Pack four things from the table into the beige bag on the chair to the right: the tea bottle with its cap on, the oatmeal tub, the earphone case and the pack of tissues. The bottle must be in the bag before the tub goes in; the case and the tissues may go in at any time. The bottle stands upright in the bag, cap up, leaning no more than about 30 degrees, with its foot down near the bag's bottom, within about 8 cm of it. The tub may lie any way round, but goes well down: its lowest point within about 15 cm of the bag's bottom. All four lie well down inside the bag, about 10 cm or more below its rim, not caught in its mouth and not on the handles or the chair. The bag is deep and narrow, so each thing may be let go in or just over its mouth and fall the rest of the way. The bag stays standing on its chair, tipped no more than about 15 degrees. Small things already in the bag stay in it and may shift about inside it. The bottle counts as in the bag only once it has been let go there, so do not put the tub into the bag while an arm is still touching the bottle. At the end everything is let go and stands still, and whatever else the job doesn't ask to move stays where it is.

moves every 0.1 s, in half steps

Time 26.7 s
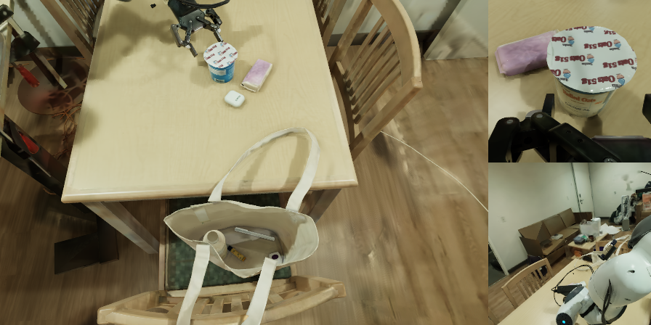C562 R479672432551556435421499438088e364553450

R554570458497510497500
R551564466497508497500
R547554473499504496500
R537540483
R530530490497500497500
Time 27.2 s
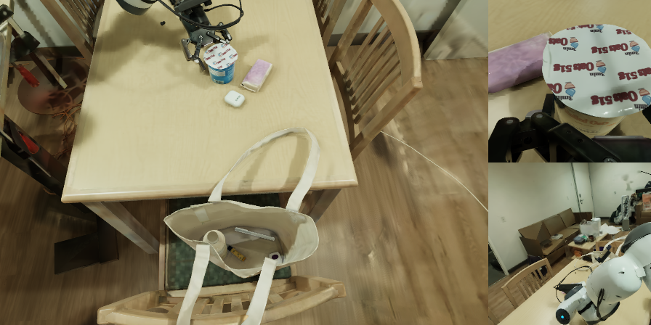C562 R484679425547556431418499443088e371561445

R523522497
R518518501
R516516501e514520486
R513518501e514518486
R513518501500498497460
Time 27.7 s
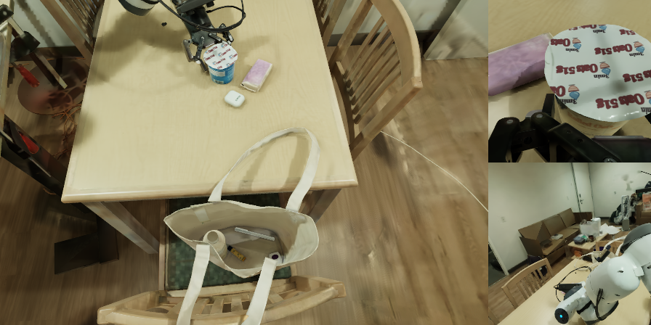C562 R485680425546556431417499444086e372562444

R516514501499496496460
R517510500499496496460
R514510500497496497460
R513510499499496496460
R510510499499498496460
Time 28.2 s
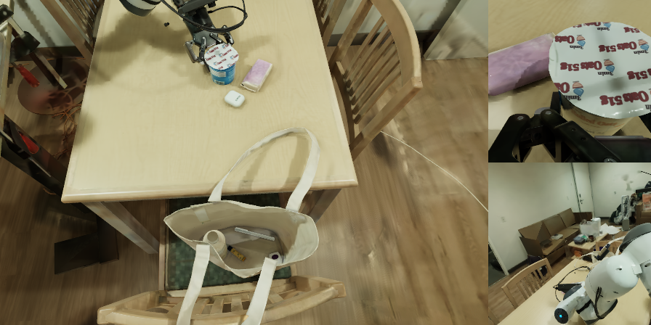C562 R486680425546555431418498443076e373562443

R507510499
R503510500
R501510501
R501510501
R501482501
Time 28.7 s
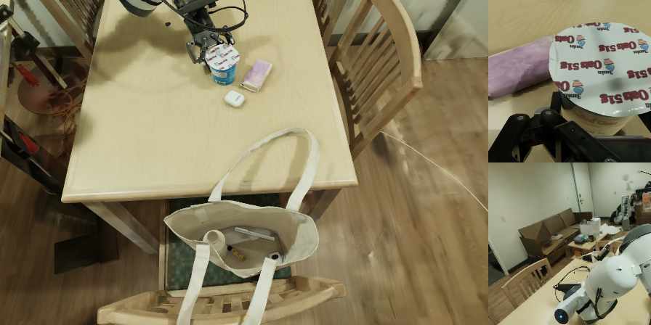C562 R487680424547554430418499443076e374563443

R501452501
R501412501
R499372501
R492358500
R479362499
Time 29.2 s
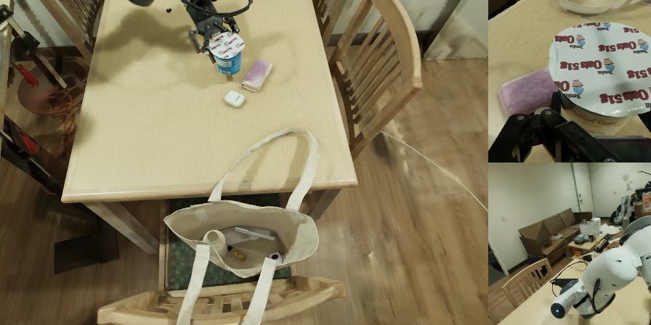C562 R491667425549553431418502443076e373557444

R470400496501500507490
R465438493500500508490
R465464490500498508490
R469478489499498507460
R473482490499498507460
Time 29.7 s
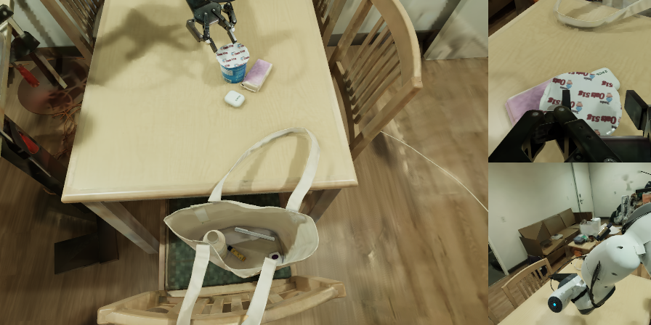C562 R490660425548553430417502444055e371548444

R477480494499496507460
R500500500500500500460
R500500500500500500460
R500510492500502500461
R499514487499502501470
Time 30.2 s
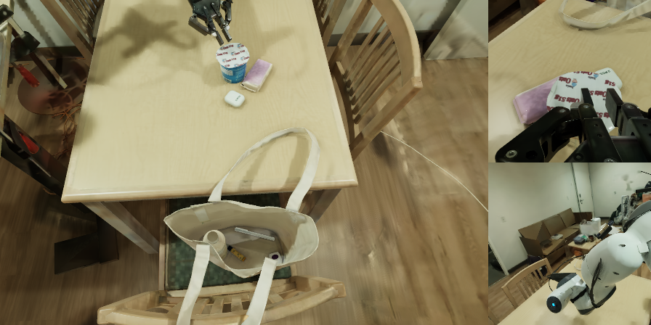C562 R490657428550554432418502442016e370547445

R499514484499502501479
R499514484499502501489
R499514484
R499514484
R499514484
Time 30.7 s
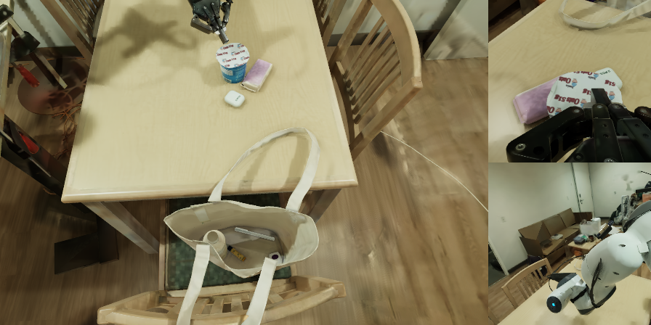C562 R490657428550554432418502442000e370547445

R499514484
R499512487
R500510492
R501506499
R501502501
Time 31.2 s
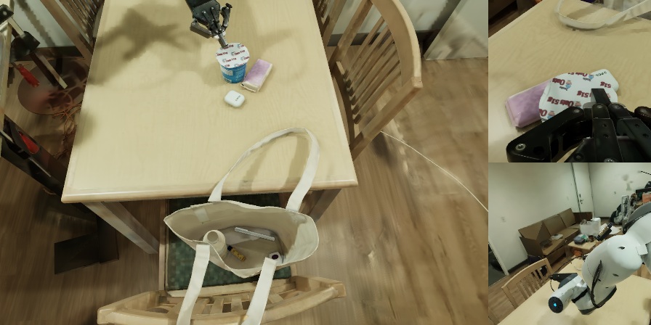C562 R489659426549553431418501443000e370548445

R503500506
R503500506
R503500506
R503500503
R503500503
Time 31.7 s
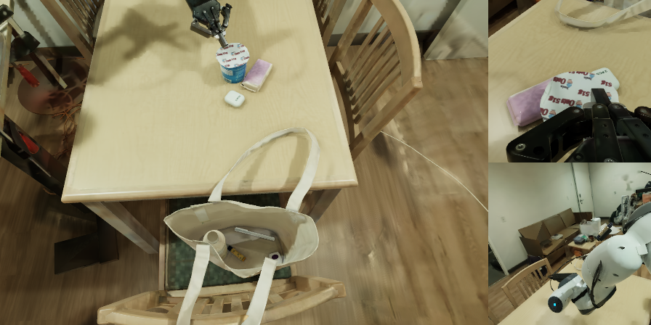C562 R490659426549553431418502443000e370548445

hold
hold
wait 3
R490498513500488500540
R479494524499476501540
R465494535497464503540
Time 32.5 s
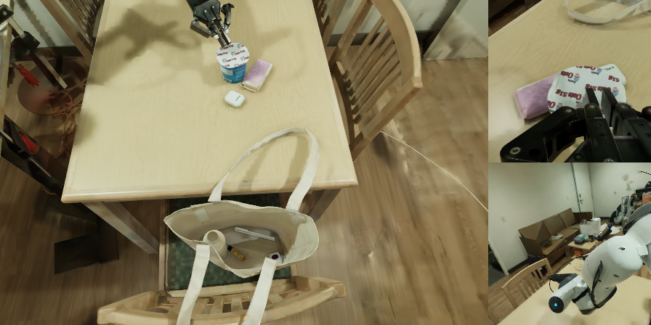C562 R490660429553555435422502438016e369548446

R446490540494456503540
R435496540496460501540
R432500534499468501540
R436502527499478501540
R452496511500486500540
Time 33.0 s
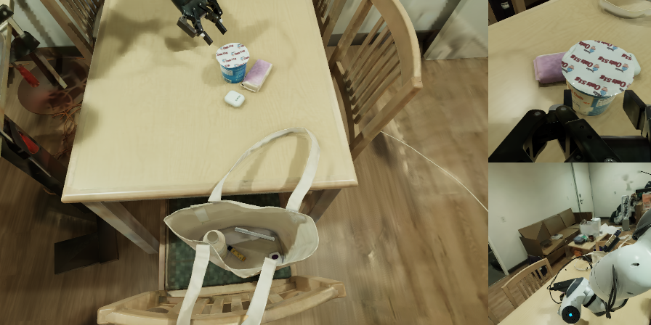C562 R484662438565555447438498422060e361547452

R462498504501492499533
R470500501501496499524
R472504500501498499515
R473506504501498499506
R472510506
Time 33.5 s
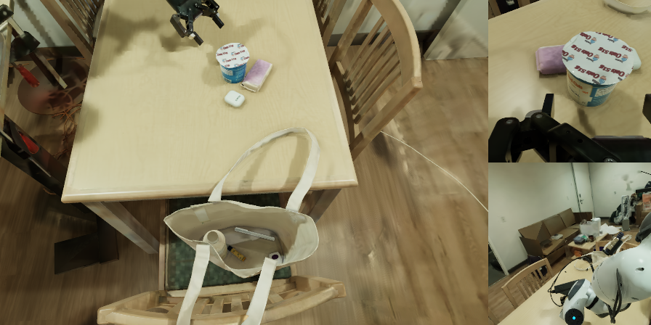C562 R481664439566555449440498420088e359547453

R472514506
R472514506501498496500
R475510503
R479506501
R483500500
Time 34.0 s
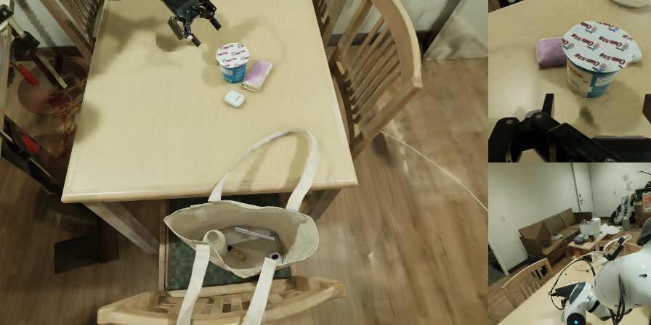C562 R479666440566555449440498420088e358548454

R486496497
R487494499
R487494499
R487494496
R487494496
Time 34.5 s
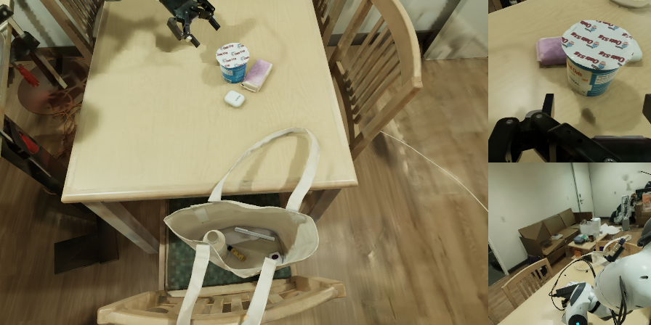C562 R478667440568554450441499419088e357548454

R492494497
R496492499
R497494500
R500494500
R500496500
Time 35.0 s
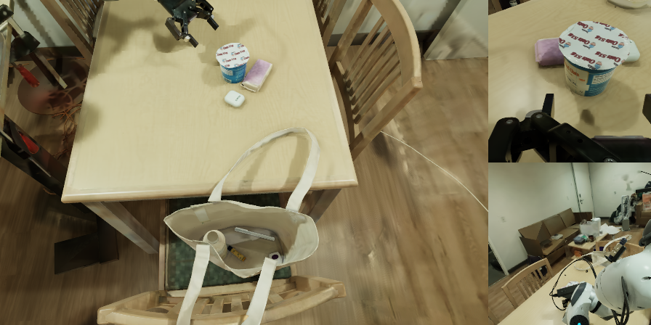C562 R478666440568554450441500419088e356548455

hold
hold
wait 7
R520514494500504503500
R541526487500508503500
R554540475500510503500
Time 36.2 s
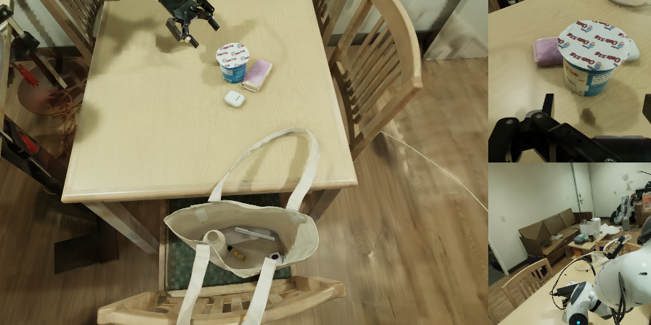C562 R479667439567555450440500420088e359548453

R565548463499514501500
R562556458497514500500
R558564459496514499500
R550564465496514499500
R544560470496512499500
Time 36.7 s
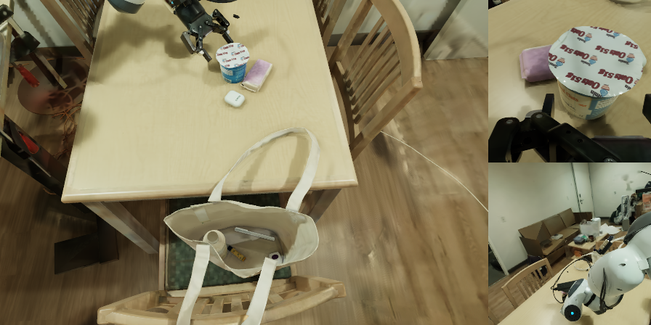C562 R488673431562556446434500425088e369554447

R531548483496508499500
R528542486496508499500
R524538487494508500500
R518534490494508500500
R517534489494506500500
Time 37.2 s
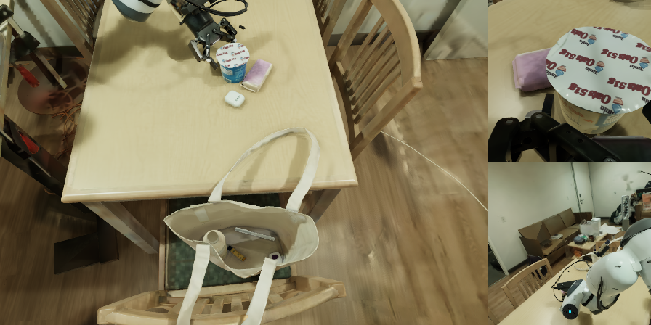C562 R492677428561556444432501427088e373559444

R516534487496506501500
R513532487496506501500e520538480
R513532487496506501500
R516530487496506501500
R513524490494504500500
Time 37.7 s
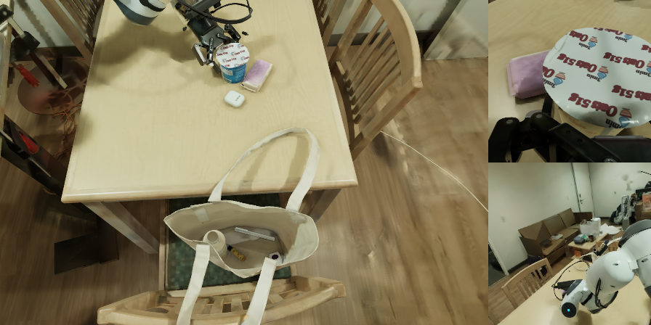C562 R495679425559556442430501429088e375561441

R510524493494504500500
R507524496494504500500
R503522497494502500500
R503522497
R501520496e509522489
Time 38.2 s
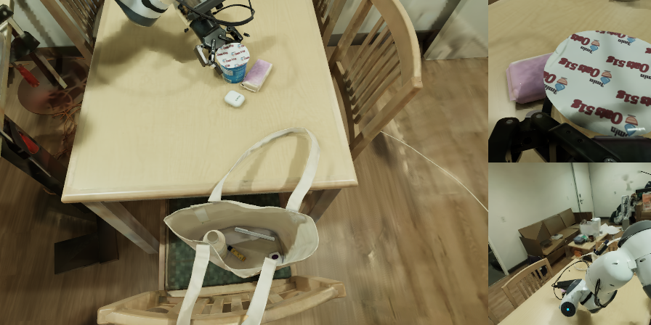C562 R496679424559556442429501429088e377562440

R501520496e509522489
R503520497
R503516497
R501514499
R500514500
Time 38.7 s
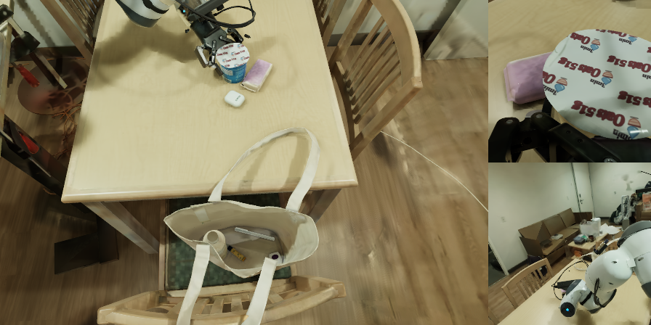C562 R496680424558556441429500430088e378563439

R500514500
R500510500
R501506499
hold
hold
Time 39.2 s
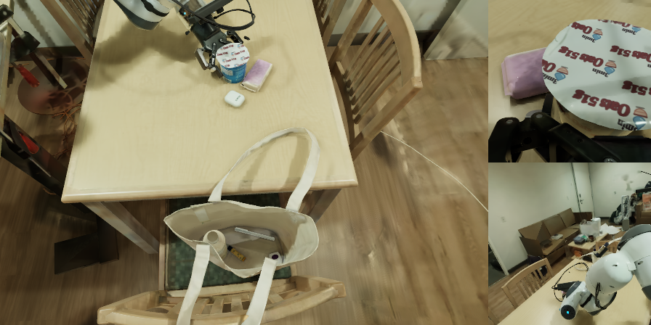C562 R496682424558555440429499430088e378565439

R501496499
hold
hold
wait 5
R499496501500500500460
R499496501500500500460
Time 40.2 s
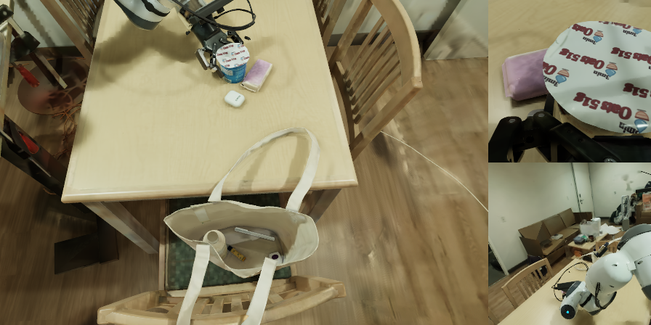C562 R497682424558554440429499430081e378565439

R499498501500500500460
R497498500500500500460
R497498500500500500460
R497498500500500500460
R497498500500500500460
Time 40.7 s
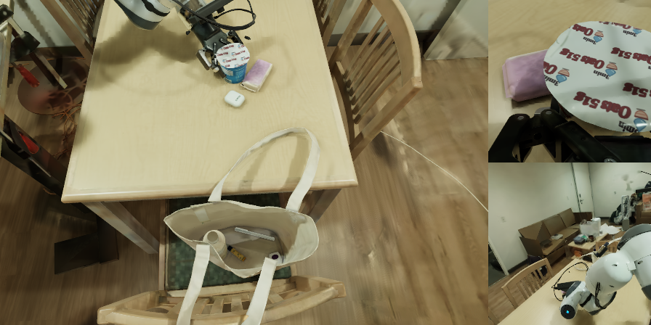C562 R497682424559554440429499430076e378565439

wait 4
R497490500
R496482499
R494468500
R493454499
R492438500
R489426500
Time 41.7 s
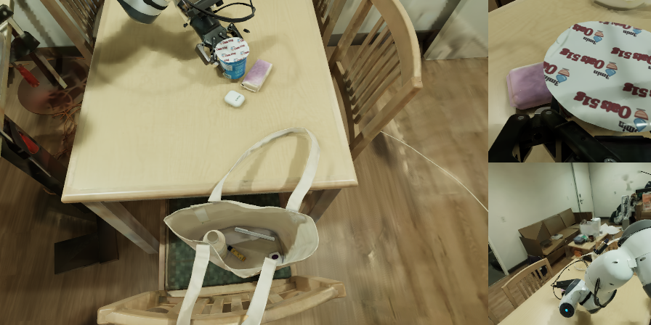C562 R496677424559553439428499430076e376561440

R486414500
R484408499
R483408497
R482412499503498506490
R483438497503498506490
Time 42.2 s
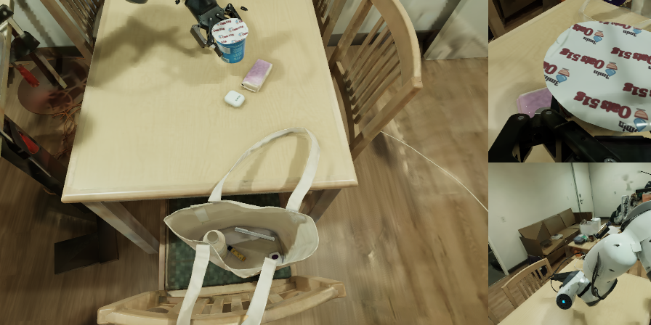C562 R495660424559553439428500431076e373548443

R487464499
R492486497
R496498499
hold
R503498503
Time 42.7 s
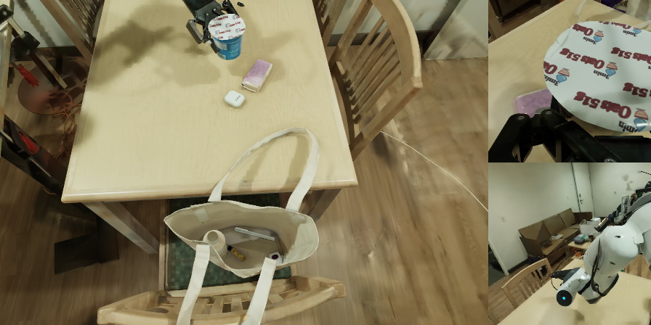C562 R493657424558554439428499431076e372543443

R504496504
R506494503
R504496501
R503498500
hold
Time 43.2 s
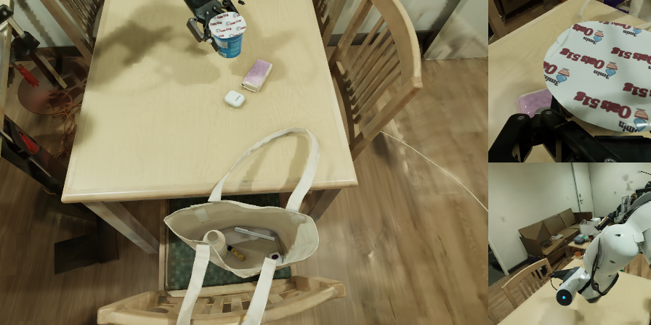C562 R494656424558555440429499430076e372542443

hold
hold
R507500473510510496490
R513496451518518493490
R517494426530528487490
R517492412535534484490
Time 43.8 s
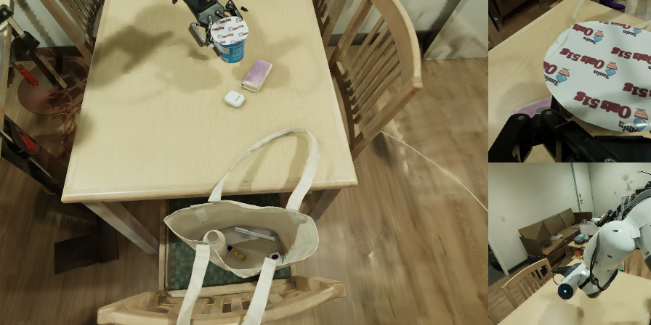C562 R496656417556557440425506434076e374541440

R516492408540538483490
R513494411541540482490
R510494417541540482490
R510494419541540482490
R510494419541540482490
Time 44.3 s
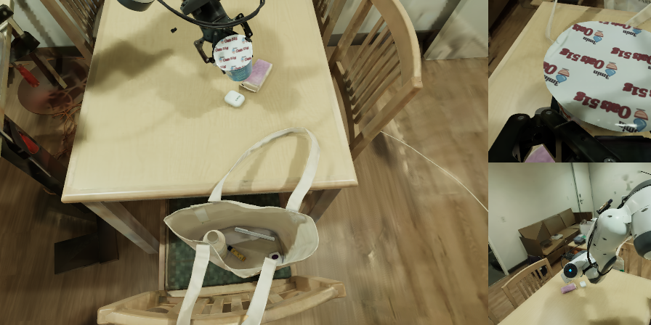C562 R500654401551564443415524452076e380537432

R511494418541540482490
R511494418541540482490
R513494419541540482490
R511496421541540482490
R511496424541540482490
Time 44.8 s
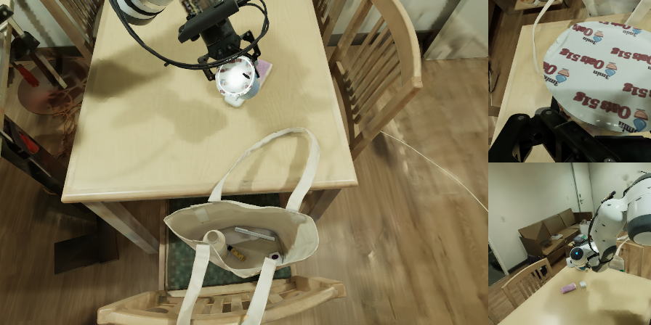C562 R504651381546572448412542481076e386533421

R513498425542540483490
R513498425542540483490
R516498425542542483490
R516498425542542483490
R518500425542540483490
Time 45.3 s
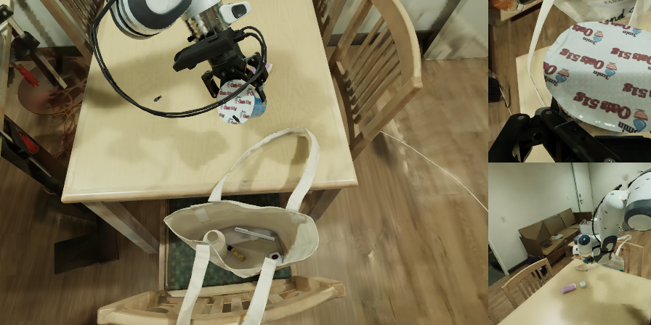C562 R506650366543578455415551508076e391530408

R521500425540540483490
R526502424540540483490
R527504422540540483490
R530506422540540483490
R528508421540538483490
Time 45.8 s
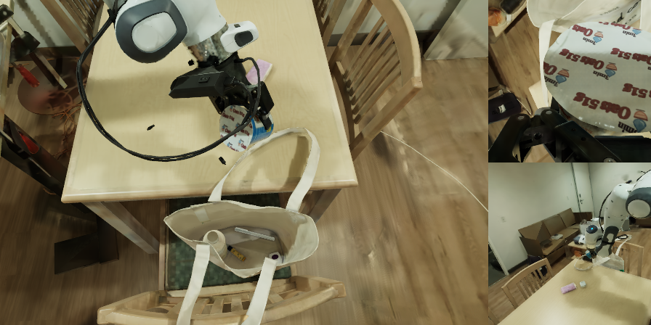C562 R509648348543584466427554541076e394527389

R530510419540538483490
R530512419541536484490
R528516418540536486490
R530518417540536486490
R528524415540536486490
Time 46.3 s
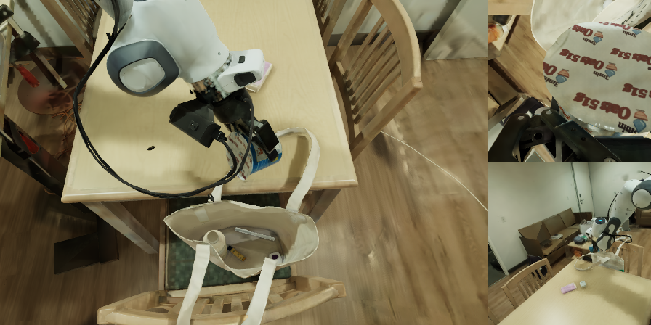C562 R513645331546585476445549567076e393529370

R531532415540536486490
R531540415540536486490
R531546412540536489490
R530552414542538489490
R531556415542538489490
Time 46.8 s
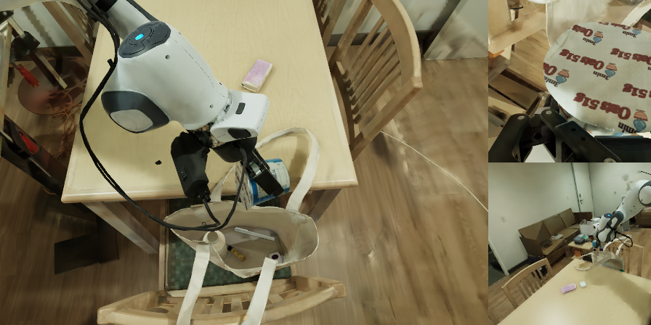C562 R517644315552584485465537586076e391535353

R531566421544538487490
R530576428544538487490
R526590441544536487490
R523596455542534489490
R518594467537528492490
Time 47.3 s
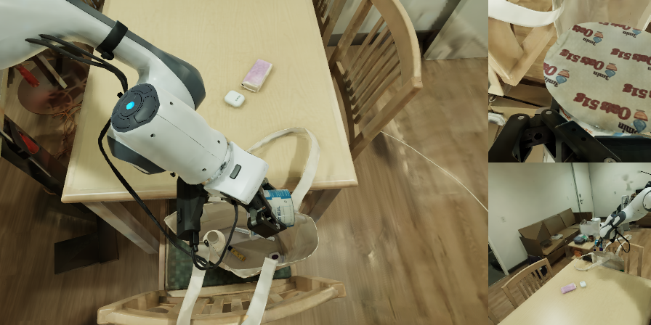C562 R521650302557582492487519597076e389547343

R514590480530524493490
R511582489525520494490
R507576496523518497490
R506568497521516499490
R503566497521514499490
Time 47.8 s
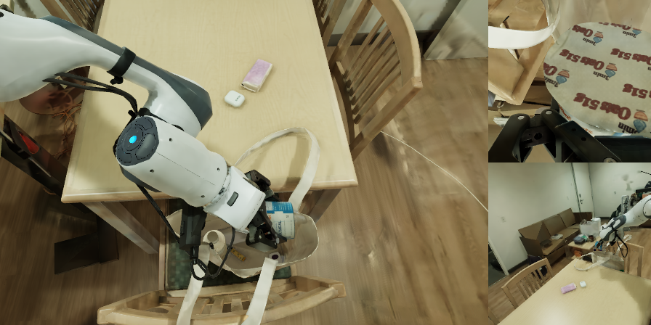C562 R523656299561579494496510599076e389557341

R500564497520514500490
R497566497520514500490
R496566499520512500490
R494560503518510501490
R493554504514508503490
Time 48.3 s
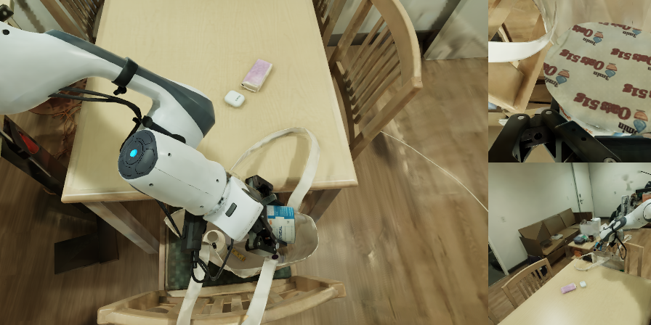C562 R523659298563578496500505600076e388562341

R493550504513508504490
R492546506513506504490
R492546508513506504490
R494540506508504503490
R500524500
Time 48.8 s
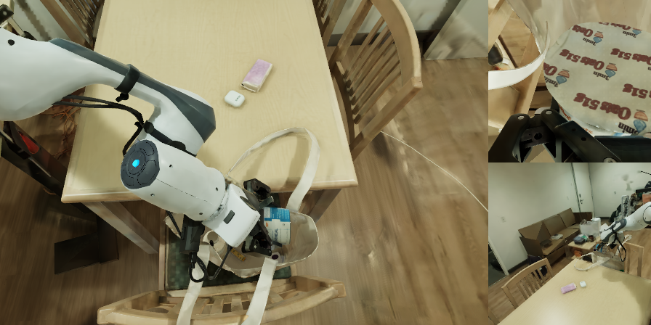C562 R522665299561579498503500600076e388565341

R504508499
R506496497
R506492497
R501492499
hold
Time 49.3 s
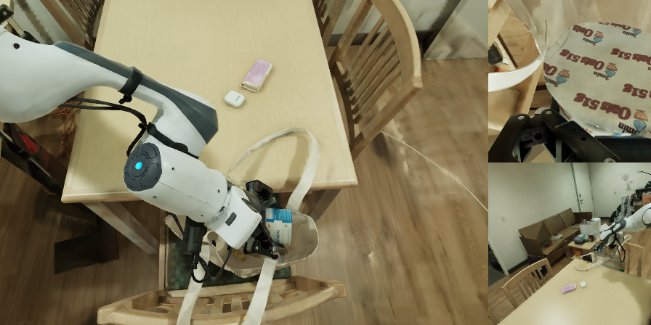C562 R523665299562579498503500600076e389568342

R496502499
R494502500
R494502500
R494502500
R494502500
R496502501
R496502501
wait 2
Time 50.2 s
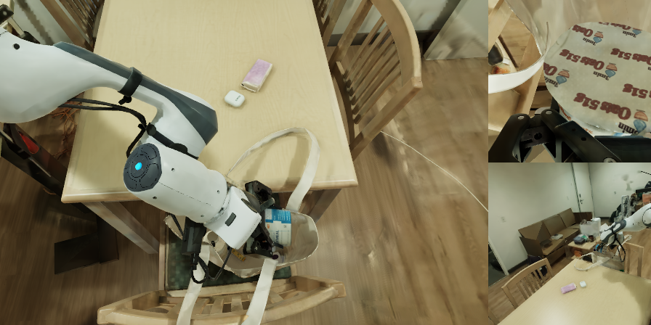C562 R523666299561579498503500600076e389568342

hold
hold
R500496500
R500496500
R500496500500502500514
R500496500500502500513
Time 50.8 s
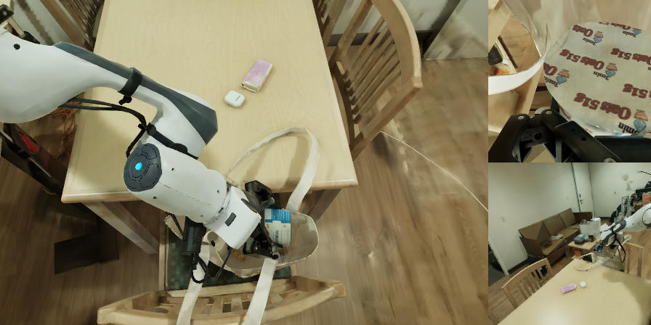C562 R522666299561579498503500600079e389568342

R500496500500502500513
R500496500500500500506
hold
hold
hold
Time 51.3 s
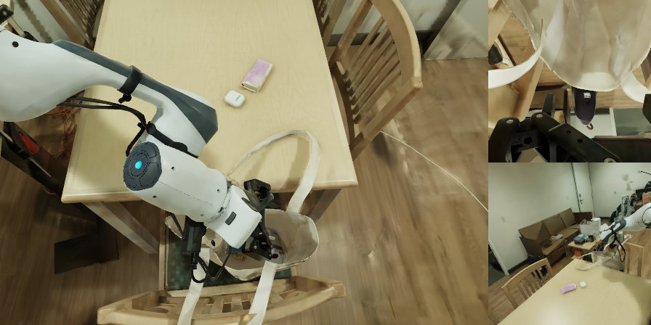C562 R523665299561579498503500600088e389567342

hold
hold
hold
hold
hold
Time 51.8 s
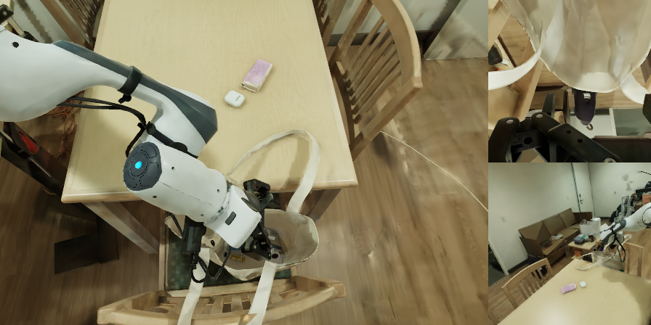C562 R522665299561579498503500600088e389567342

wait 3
R499484521499494501500
R497468542497486503500
R493462569497478506500
R490460586497470506500
R486470599496466507494
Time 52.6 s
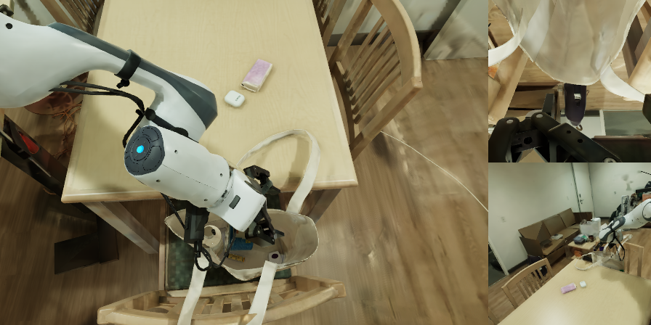C562 R523661307560580502495500600087e389560342

R481480603496466507494
R477494602494466506500
R477500602494466506500
R479502600493466504500
R483502599493466504500
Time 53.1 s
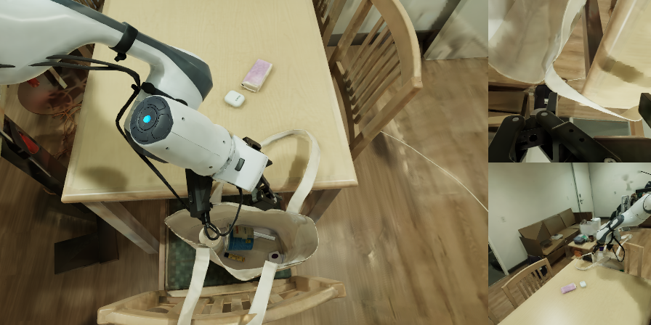C562 R520661325555583511478501598082e389552342

R484502598493466504500
R487500598493466504500
R489500599493466504500
R491500602493466504500
R491500602493466504500
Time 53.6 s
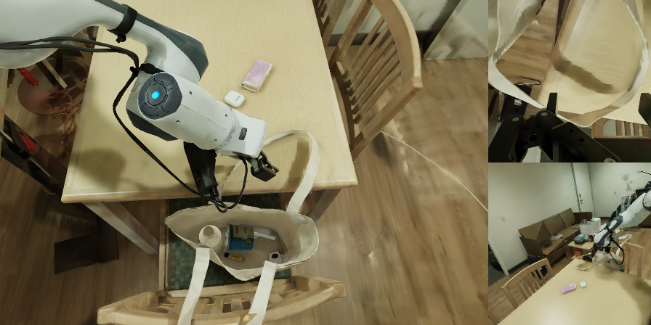C562 R518663342551584519463502593082e390549344

R491502602493466504500
R490502600494464506500
R490502600494464506500
R491500599494464506500
R491500599494466506500
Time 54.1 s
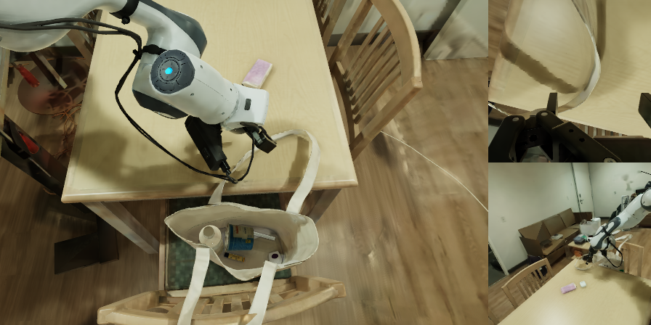C562 R516665360545586525447502585082e392547348

R491500599493466507500
R491500599493464507500
R493500598492464506500
R494500596493464504500
R494502596493466504500
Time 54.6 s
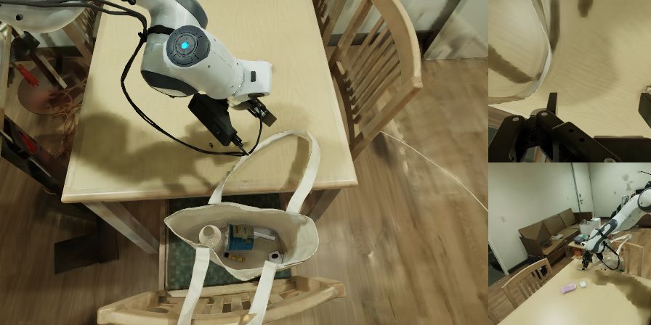C562 R513667378537588531434502575082e394547353

R494502596494466506500
R494504596494466506500
R498502595493466504500
R501502592493466504500
R504504592493466504500
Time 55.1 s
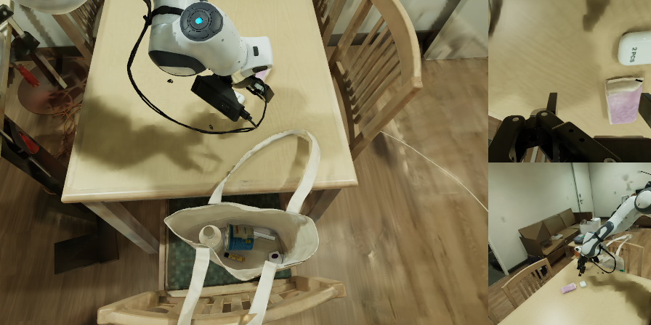C562 R509668396528590535422500563082e396547359

R511502565494474500500
R514502559494474500500
R513506552494476500500
R514508551496476501500
R517508540497482500500
